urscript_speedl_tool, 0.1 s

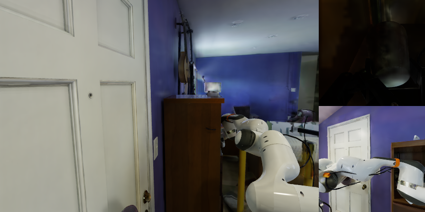R 254 456 1270, -95 32 -1, 2 10 99, 59. Camera 106, 0 13 99, 100 3 0

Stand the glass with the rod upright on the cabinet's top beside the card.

speedl(in_tool([0.008, 0.000, -0.026, 0.00, 0.11, 0.01]), a=5)
rq_move(113)
